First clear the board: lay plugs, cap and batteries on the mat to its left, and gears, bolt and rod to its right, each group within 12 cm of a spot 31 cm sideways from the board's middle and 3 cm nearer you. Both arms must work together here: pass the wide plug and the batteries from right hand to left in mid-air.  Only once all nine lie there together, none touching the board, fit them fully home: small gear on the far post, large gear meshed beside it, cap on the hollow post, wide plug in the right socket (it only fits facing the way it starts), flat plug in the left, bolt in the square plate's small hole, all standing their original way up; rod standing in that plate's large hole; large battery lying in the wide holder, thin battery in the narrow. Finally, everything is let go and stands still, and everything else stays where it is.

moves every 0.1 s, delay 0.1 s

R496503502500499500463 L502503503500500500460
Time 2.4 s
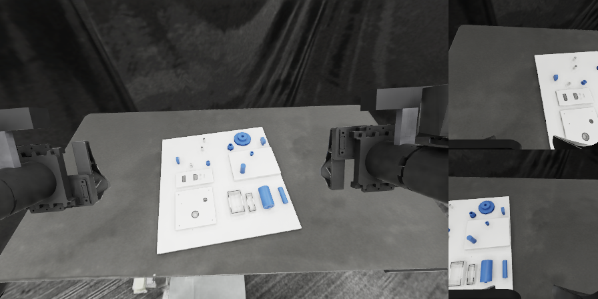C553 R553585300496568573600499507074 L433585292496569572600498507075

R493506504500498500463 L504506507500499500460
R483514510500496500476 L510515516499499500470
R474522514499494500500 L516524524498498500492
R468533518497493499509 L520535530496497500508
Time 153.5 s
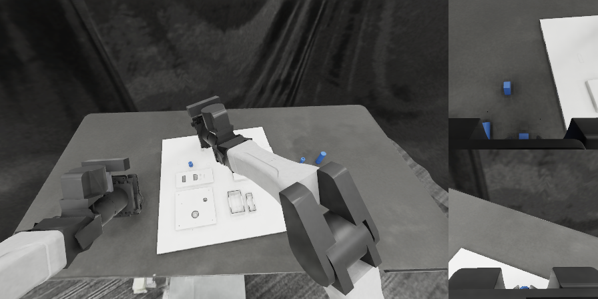C553 R475626362457541580588498548012 L435632304497572570600500505032

R501502499
hold
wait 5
R500502499 L500500499500500500468
R500503499 L500499500500500500468
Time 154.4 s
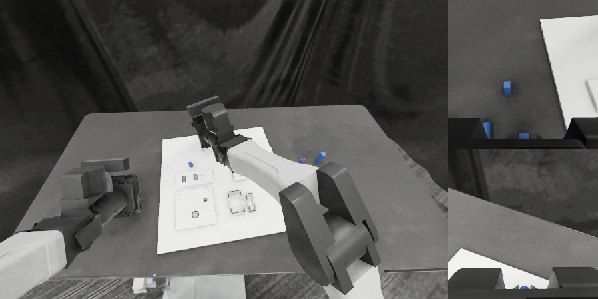C553 R475626362457541580588498548012 L434632304497572570600500505014

R500505500 L500498500500500500481
R500507500 L500499500500500500491
R500510501 L500499500500500500491
R500513501 L500499500500500500491
R500515502
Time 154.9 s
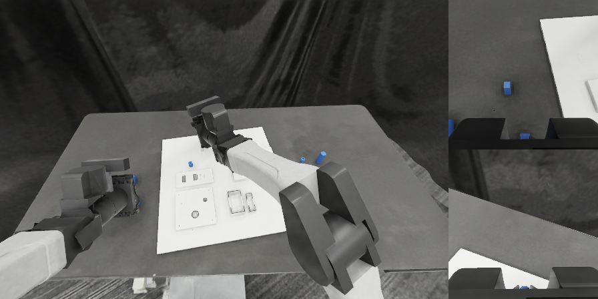C553 R475627362457541580588498548012 L434632304497572570600500505010

R500515501
R500513501
R500508501
R500504501
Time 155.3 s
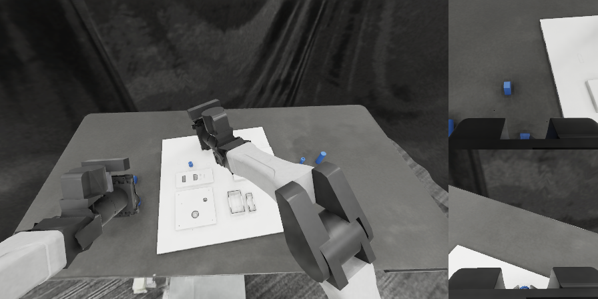C553 R475630362457542580588498548012 L434632304497572570600500505010

R500503500
R500502500
R500503500
R500502500
R500502500
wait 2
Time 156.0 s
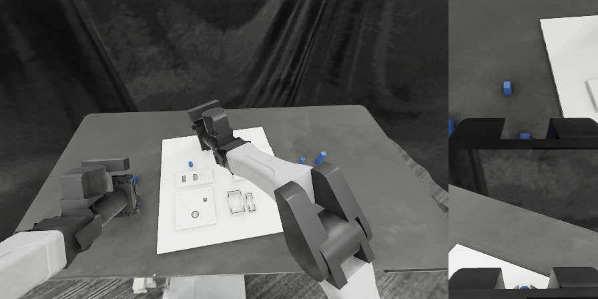C553 R475630362457542580587498548012 L434632304497572570600500505010

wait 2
R500496500501501501540 L500497500
R500492500501501501540 L500495500
R501482500501501501540 L500489500
R502472499501501501534 L500483500
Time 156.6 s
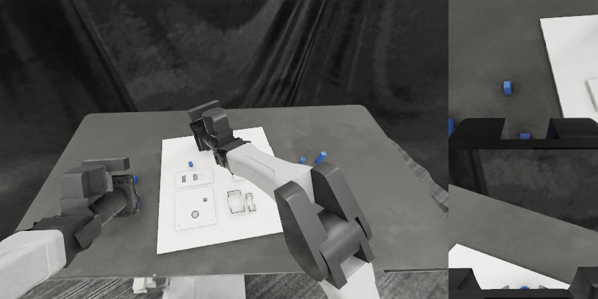C553 R475630362457542580587498548057 L434632304497572569600500505010

R509461494500502501515 L501472501
R516450490500503501509 L502464501
R527444484501506501500 L506463502
R536440480502507502500 L511468502499499500491
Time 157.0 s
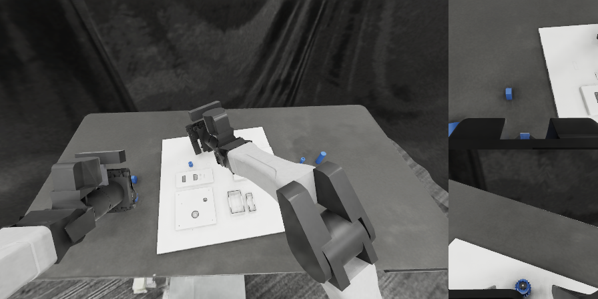C553 R478630360459547578588497548072 L434623306496571571600500505010

R533444482503508503500 L511479499497498500491
R535455482503508503500 L517488499496498500491
R536467480502509502500 L519494499495497500491
R539474476502509502500 L520496501495495500491
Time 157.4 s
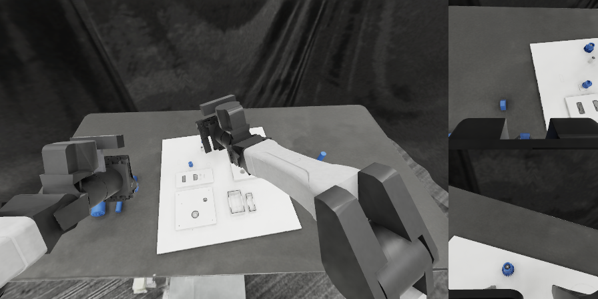C553 R490623353464549580591497542072 L440616308499571570600498503010

R528470486504508503500 L514499502496495500491
R528463489507508504500 L516506504495494500491
R529459489509508505500 L518512504494493501491
R535460483508509505500 L525512507493493501491
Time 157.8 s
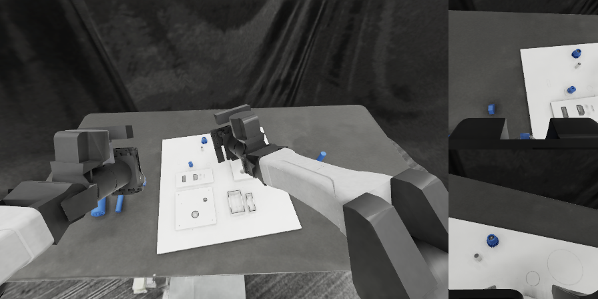C553 R501626346471554579593497537072 L446613310499572569600497504010

R527459490509508505500 L520510506495494501491
R527460492509508505500 L518508507496493501491
R528463489509508505500 L517509507496492501491
R534467483507509504500 L523509510495493501491
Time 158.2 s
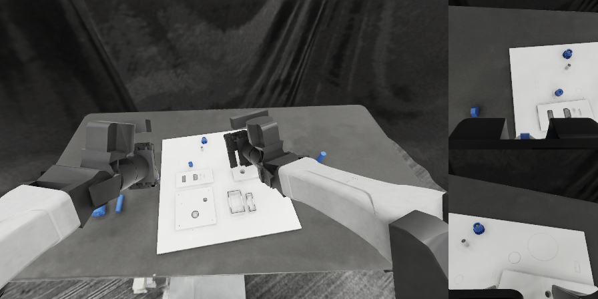C553 R511625340476554581595497531072 L453613314498574567600497506010

R527467489508508504500 L519510507496494501491
R528466491508508504500 L519510506495494502491
R529468488508508504500 L518511506495493502491
R535471482507509503500 L523510509495493502491
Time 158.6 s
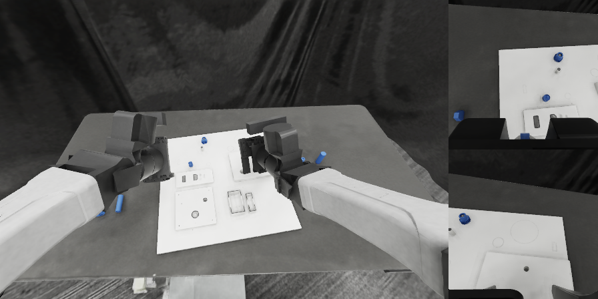C553 R521625334481555581597497524072 L461612317498576565600496508010

R528471488508508503500 L519511505496494502491
R528471489508508503500 L517513504495494502491
R529472488508507503500 L515514504495493502491
R535474482507508503500 L518515507495493502491
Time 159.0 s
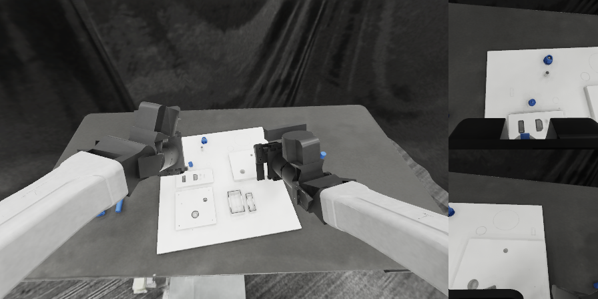C553 R533624327488556582599497516072 L469613321497578563599496510010

R527473488507507503500 L515515504496495502491
R525474488507506502500 L512518502496495502491
R526478485506506502500 L508521501497495502491
R533483479505507502500 L509522503497495503491
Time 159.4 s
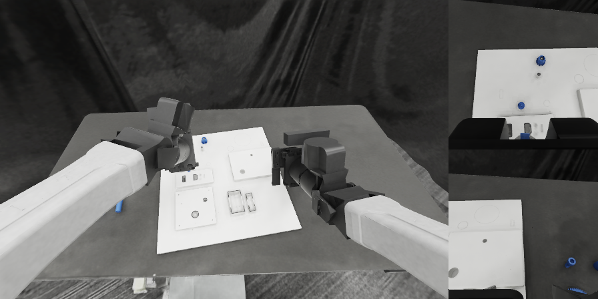C553 R544623322495556583600497508072 L473615322496579561599496512010

R526482485505505502500 L508520502498496503491
R521484488506504501500 L507519502499496502491
R515486489505502501500 L503519501499496502491
R515488487505501501500 L501520502500496502491
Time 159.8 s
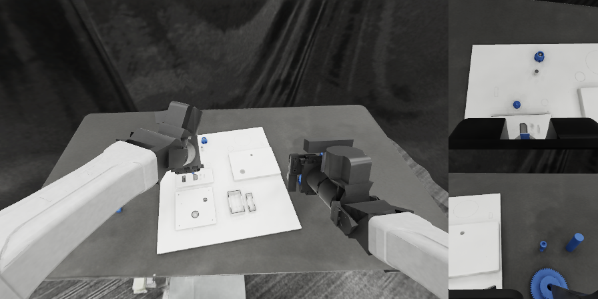C553 R552625318501557582600497501072 L475617323495580560599496513010

R514486490506501501500 L501522502500497502491
R509483495507500501500 L501521502500497502491
R505483498507499501500 L501521502500497502491
R503482500507498501500 L501523501500497502491
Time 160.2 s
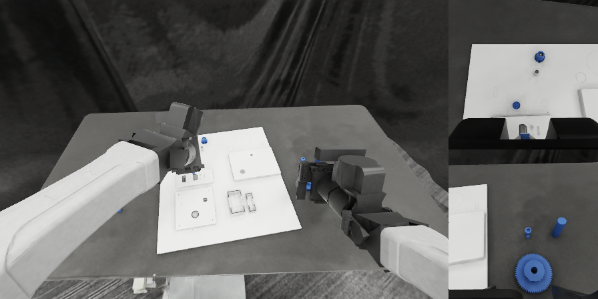C553 R557627314504559581600497497072 L476619323495580560599496513010

R503483500508498500500 L501524500499497502491
R503483499508498500500 L500524499499497503491
R502483500508498500500 L500524499499497503491
R503482501508498500500 L500524499500497503491
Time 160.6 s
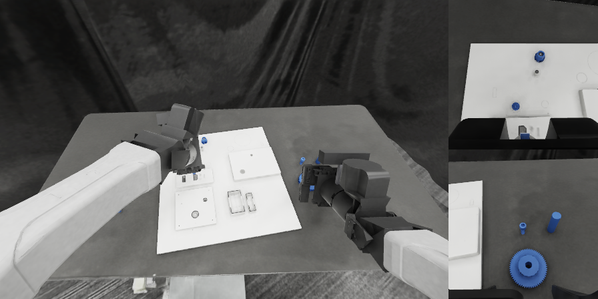C553 R559628313505559580600497496072 L476620323495580560599496513010

R501481502508498500500 L500523499500497502491
R499480503508498501500 L500522498499498502491
R497479504508497501500 L501520499499498502491
R497479505509497501500 L501519499500498502491
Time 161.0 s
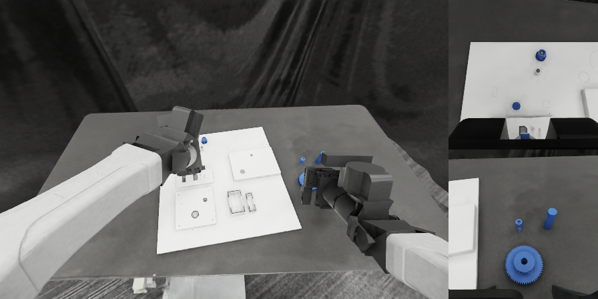C553 R560629312505559580600497496072 L475621323495580560599496514010

R497479505509498500500 L501519499500498502491
R497479505508498500500 L501519499500498502491
R497480505507498500500 L500517498499498502491
R497487505505498500500 L500510499
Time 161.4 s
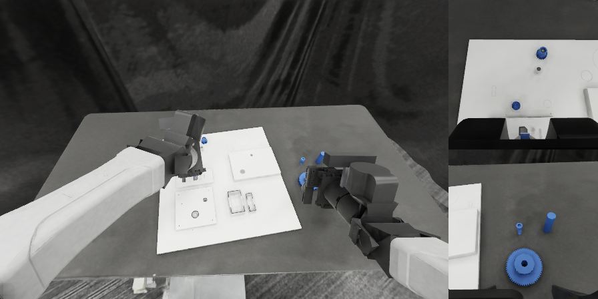C553 R560625313504555583600498496072 L476625323493581559599498514010

R498495502 L499502501
L500498502
L500498501
R500502499
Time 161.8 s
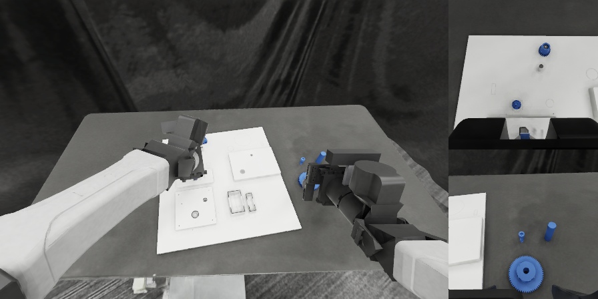C553 R560623314503553585600498498072 L476626323492580559599498516010

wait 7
R500502501
R500503503 L500500500
R501505507 L500502500
R502507512 L500504499499500501491
R502510518 L500507499498500501491
R503509524 L500509500
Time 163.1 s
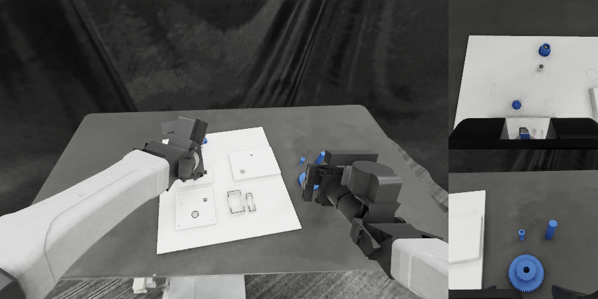C553 R560628314503556583600498498072 L476626323492580559599498515010

R504501523 L499509500
R504498523504501500500 L499511500497500501491
R504498521504501500500 L499511500497500501491
R504501520504501500500 L499511500497500501491
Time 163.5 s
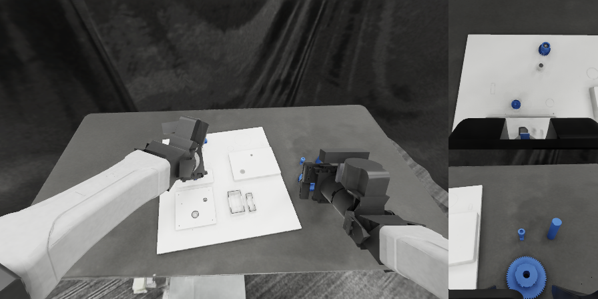C553 R560630318503556583600498498072 L476628323492581558599499515010

R504503517503501500500 L499508500
R504503515503501500500 L499506500
R503503515503501500500 L499505501
R503500514503501500500 L499505501
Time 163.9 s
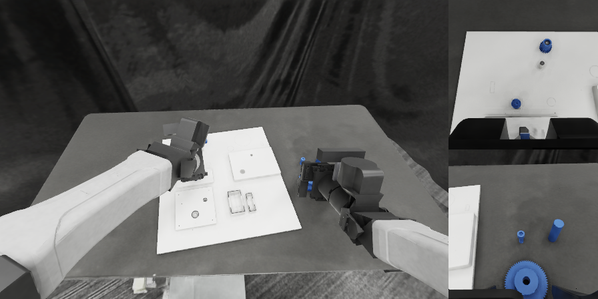C553 R560632319503555583600498498072 L476628323492581558599499515010

R503501513503501500500 L499505500
R503501512503501500500 L499505500
R503500511 L499504501
R503500510 L499503501
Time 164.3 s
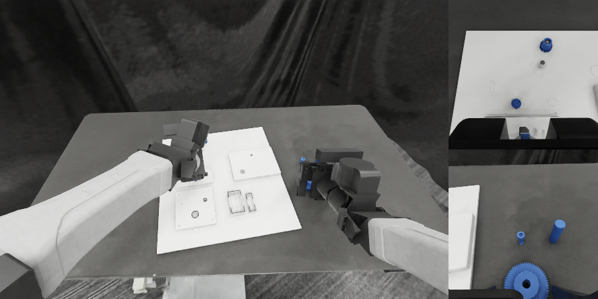C553 R560633320503555584600498498072 L476629323491581558599499515010

R503499509 L499503501
R503500508 L500503500
R503501508 L500502500
R503501507 L500502499
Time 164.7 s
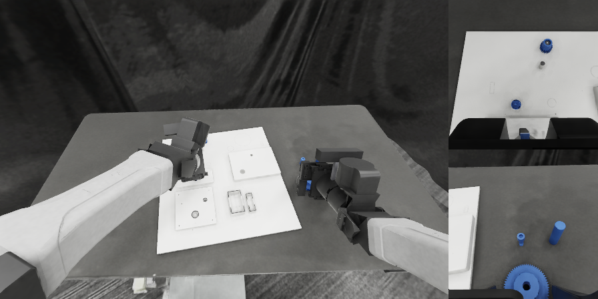C553 R560633321503554584600498498072 L476629323491581558599500516010

R503500507 L500502499
R502496506 L500502498
R501495505 L500502498
R500497502 L500502498
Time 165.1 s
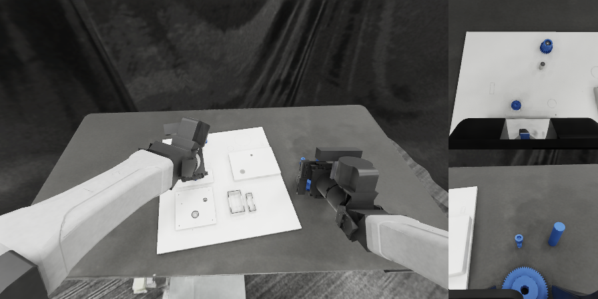C553 R561633323504553585600498497072 L476629323491581558599500516010

L500502498
L499502498
L499502498
L499502498
R500500500500500500460 L500502499
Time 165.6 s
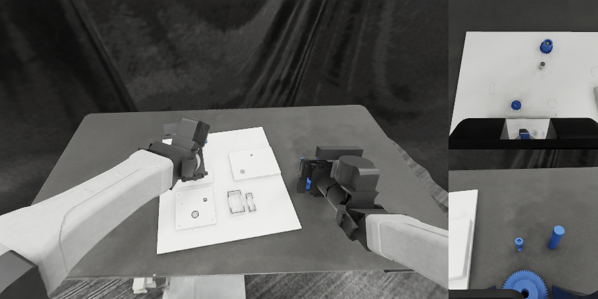C553 R561632323504553585600498497072 L476629323491581558599500516010

R500498500500500500460 L500502499500500500491
R500498500500500500460 L500503500503500501491
R500498500500500500463 L499503500506500501491
R500498500500500500471 L498504501509500501491
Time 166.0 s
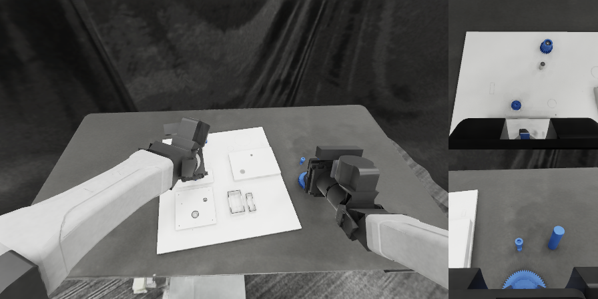C553 R561632323504553585600498497030 L476629324491580559599500516010

R500498500500500500471 L499505500510500501491
R500498500500500500471 L500506499510500502491
L501506499509501503490
L501501499507501502490
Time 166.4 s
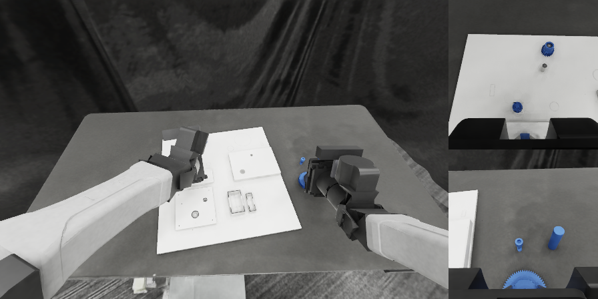C553 R561632323504553585600498497030 L475631324490575565599499516010

L500502499505501501491
L500502499504500501491
L500502499503500501491
hold
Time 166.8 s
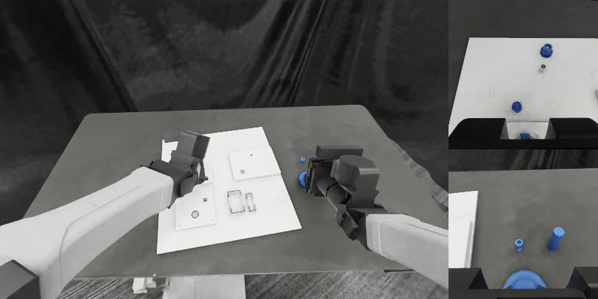C553 R561632323504553585600498497030 L475631324490573567599500516010

hold
hold
hold
hold
hold
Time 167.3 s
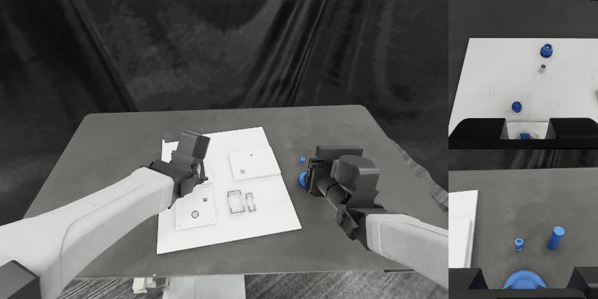C553 R561632323504553585600498497030 L475631324490573567599500516010

hold
hold
hold
hold
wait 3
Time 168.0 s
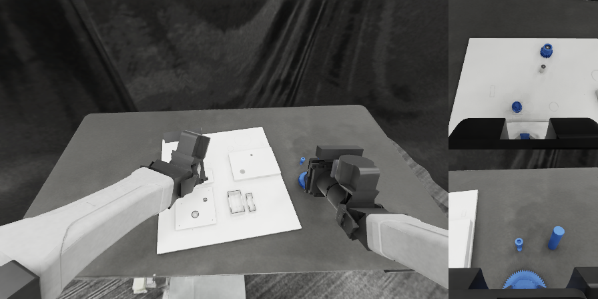C553 R561632323504553585600498497030 L475631324489573567599500516010

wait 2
R500498500 L501498499502500500527
R500495500 L501494499502500500527
R500486500 L501483499502500500525
R499477501 L500471500
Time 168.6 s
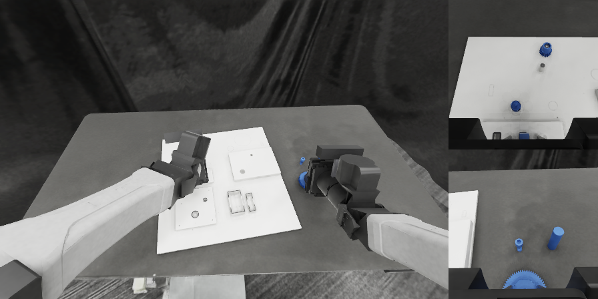C553 R561631323504553585600498497030 L476632324490573567599499515038

R493468503500499500490 L495456500
R487465504499498500490 L493442501503500500500
R476473505498496500490 L485436503506501499500
R466483505496494500490 L479433503509502498500
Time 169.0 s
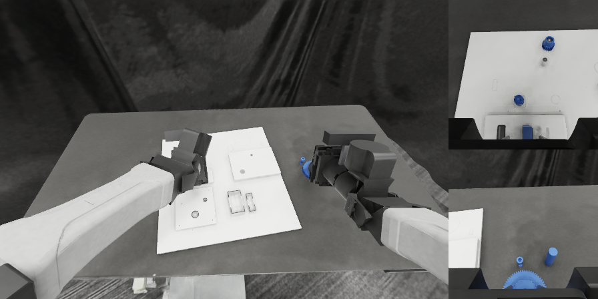C553 R559616327502548588600498498030 L474629321488577562599503515038

R466496501494494500490 L477439503510501497500
R465504502494495500490 L471451503510501498500
R465509505494495500490 L468465499508503498500
R459511510495495500490 L464474495506504499500
